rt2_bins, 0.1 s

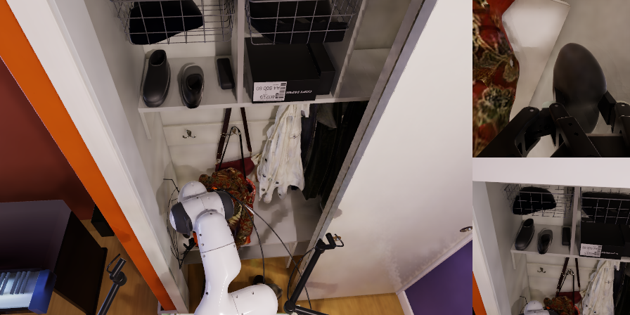R 552 255 172, 25 47 -85, -40 85 35, 40. Camera -241 8 1720, 64 -2 -77, -3 -100 0

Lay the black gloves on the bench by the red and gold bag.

0 130 131 113 128 128 129 246
